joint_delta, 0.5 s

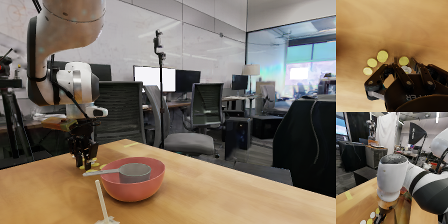R joints -20 61 56 -108 -66 128 55, 507 321 11, -2 -1 -100, -26 97 0, 39. Camera 260 -366 285, 69 71 -14, 72 -69 -2

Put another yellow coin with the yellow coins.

R459464535468515494500478
